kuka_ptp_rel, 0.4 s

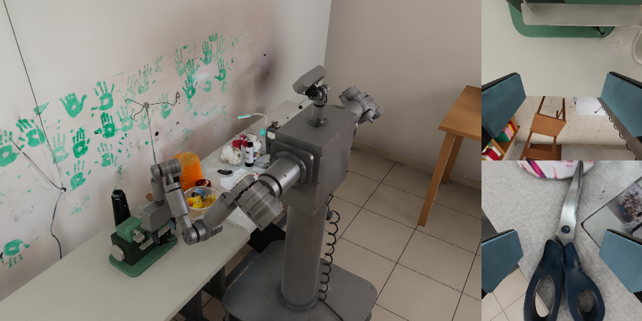R joints 133 -23 -8 118 28 -28 -154, 295 -367 37, 31 41 -85, 80 -60 0, 82. L joints -122 -87 106 -109 -15 140 -25, 384 424 172, -3 2 -100, 3 -100 -2, 82. Camera -546 1206 1314, 49 -67 -56, -81 -59 0

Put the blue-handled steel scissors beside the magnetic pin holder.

R: PTP_REL {A1 -1.10, A2 -0.96, A3 0.63, A4 -0.21, A5 -2.04, A6 -0.97, A7 2.00}
R: GRIP(60.0)
